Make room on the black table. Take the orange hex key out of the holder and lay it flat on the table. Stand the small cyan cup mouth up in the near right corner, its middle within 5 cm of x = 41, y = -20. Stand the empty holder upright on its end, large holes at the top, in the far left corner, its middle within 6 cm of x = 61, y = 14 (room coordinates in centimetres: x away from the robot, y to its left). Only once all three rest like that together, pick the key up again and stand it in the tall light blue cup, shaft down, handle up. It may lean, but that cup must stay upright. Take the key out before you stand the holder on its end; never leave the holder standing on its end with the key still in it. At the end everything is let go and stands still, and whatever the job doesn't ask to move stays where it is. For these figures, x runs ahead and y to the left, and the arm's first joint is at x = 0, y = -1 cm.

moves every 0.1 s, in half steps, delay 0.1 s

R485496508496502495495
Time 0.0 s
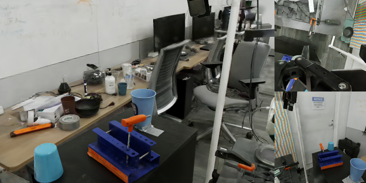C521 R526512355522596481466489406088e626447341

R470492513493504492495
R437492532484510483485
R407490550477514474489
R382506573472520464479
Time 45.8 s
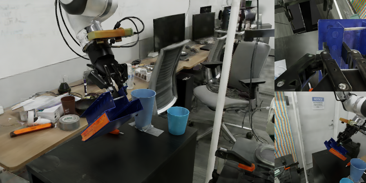C521 R488572424545573449426500433027e549472403

R505500498
R502500496
hold
R496502498
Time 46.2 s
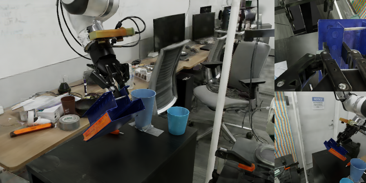C521 R489572424546573449425500433027e549471403

R497504501
R496506503
R496506503
R495506504
R496504503
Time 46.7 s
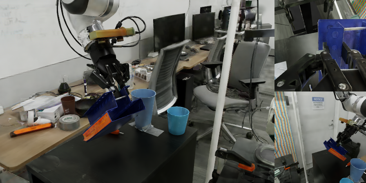C521 R489572423546573449426500433027e550471403

R496502503
hold
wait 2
R483502482496506503490
R466504461494510506490
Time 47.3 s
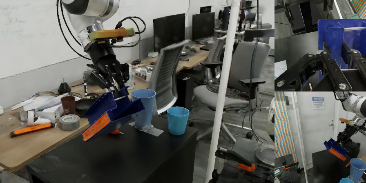C521 R489572424545573449425500434027e550471403

R435504427491520513490
R413504401488530518490
R393498381484542521490
R386490375482548520490
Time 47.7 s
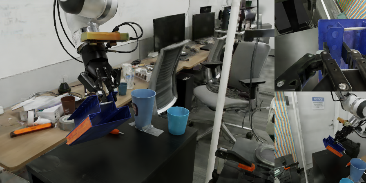C521 R478573413533573441420489441027e550470402

R380478377481556519490
R377472382480564516490
R380468397479570514490
R386466412478574511490e516462466
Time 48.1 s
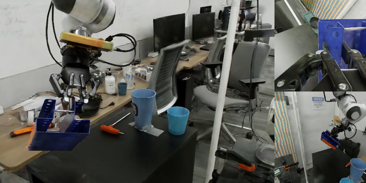C521 R458571395506568427409473468027e551468400

R399466434478574507490e516462466
R407468453478576502490
R420472471480576496490
R428476482480576494490
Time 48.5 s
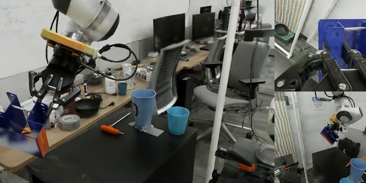C521 R441567385473558423406466507027e552464397

R443480497481576490490
R453484507479576489490
R472488519478574486490
R483492527477574483490
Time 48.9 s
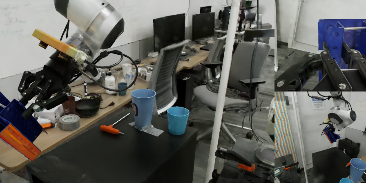C521 R431566384446552434416471546027e554460394

R499500536475574482490
R510502540475574480490
R526508541475572480490
R536512540475570480490
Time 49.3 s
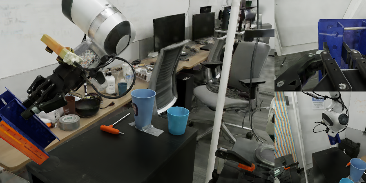C521 R430569390428551453438485577027e556457391

R543520534476560485490
R546526529478550490490
R544524524482530508490
R543520521485514524490
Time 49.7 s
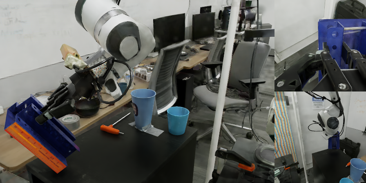C521 R438576395421554471465500594027e559455389

R547506523486504543490
R555500529483502552490
R566504533481502556490
R570508531482502559490
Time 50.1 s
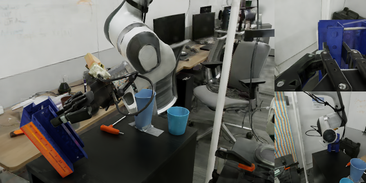C521 R445578397414541471468501595027e562455392

R561510526482502554490e508560591
R551512519484500551490e503570592
R535510510487496541490
R522506505489494533490
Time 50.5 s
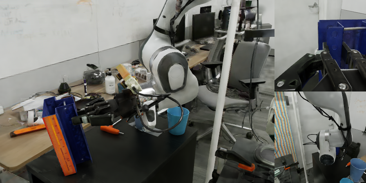C521 R457579402405513471471500596027e565461404

R509504500492494523490
R499502497496494516490
R493500496496494512490
R489500494498494508490
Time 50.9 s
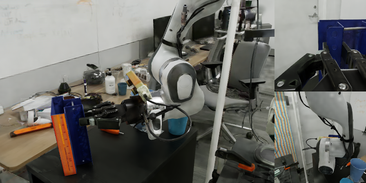C521 R461580403404504471471500596027e566466410

R489500494498494508523
R489500494498494508523
R489500494498494508523
R494508494497494505516
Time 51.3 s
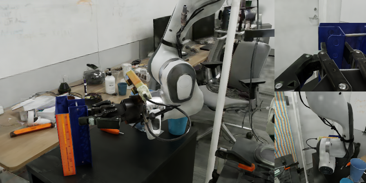C521 R460578403404502471471499596038e566466411

R498516495497496501507
R500518496
R501512498
R501506498
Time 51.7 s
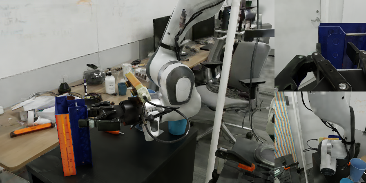C521 R459580402405500469469500595050e565468412

hold
R500496500
R500494500
R502496501
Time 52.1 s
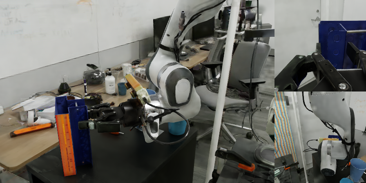C521 R459580402405500469469500595050e565469413

R503496499
R503496499
R503496499
R503496499
R503496499
R503496499
R503498499
R504500497
R504500497
hold
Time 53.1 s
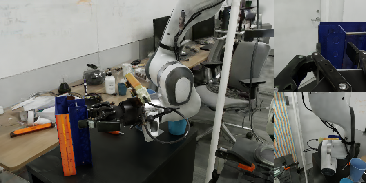C521 R459580402405500469469499595050e565468412

hold
hold
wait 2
R520496509
R542492516
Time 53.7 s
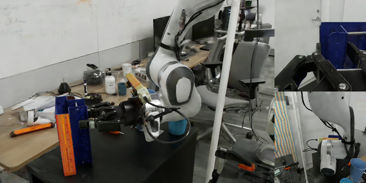C521 R460580402405500468468499595050e565468412

R577484492497488494500
R607472466495474488500
R618470432493458478500
R618470407494448469500
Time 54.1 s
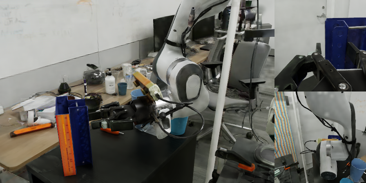C521 R470580400408504461461502592050e568464409

R616480399498442461495
R613492404504440454495
R614512427511442449494
R613524447518444446500
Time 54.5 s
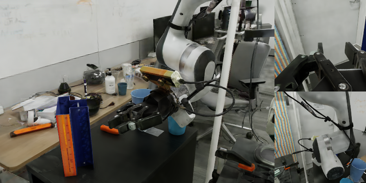C521 R487578386425518436437514577044e573455400

R606536475525450445500
R600544495529452445500
R590550523536456446495
R579552543542458448495
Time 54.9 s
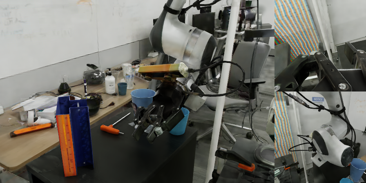C521 R504583381454543422424527560042e575449391

R561554572547462450494
R546556593552464453500
R522556616557466458500
R504556632558468463500
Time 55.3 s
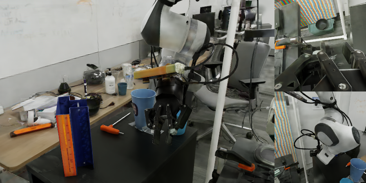C521 R516591390484569430422535552036e574447386

R477552649560472469500
R456554658563474472500
R431556663561476479500
R413558662560476482500
